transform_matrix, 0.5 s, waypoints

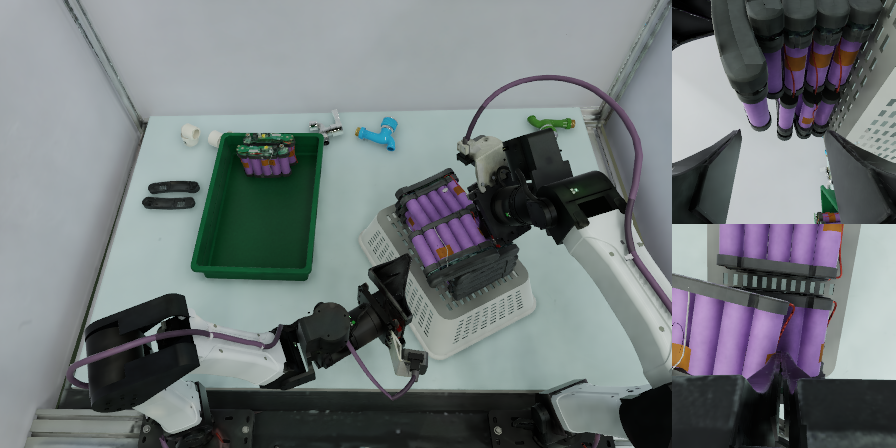R 275 -194 234, 49 31 -82, 55 -83 1, 0. L 214 -60 190, 55 -83 -7, -6 5 -100, 68. Camera -177 4 963, 54 6 -84, 2 -100 -6
right matrix: 0.677 0.552 0.487 0.275 0.455 -0.834 0.314 -0.194 0.579 0.009 -0.815 0.234; gripper: 0.000
left matrix: -0.831 -0.055 0.553 0.214 -0.556 0.046 -0.830 -0.060 0.021 -0.997 -0.069 0.190; gripper: 0.068

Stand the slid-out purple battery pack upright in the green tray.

right matrix: 0.672 0.521 0.527 0.254 0.402 -0.854 0.330 -0.202 0.622 -0.010 -0.783 0.286; gripper: 0.041
left matrix: -0.844 -0.025 0.536 0.215 -0.536 0.009 -0.844 -0.069 0.016 -1.000 -0.022 0.208
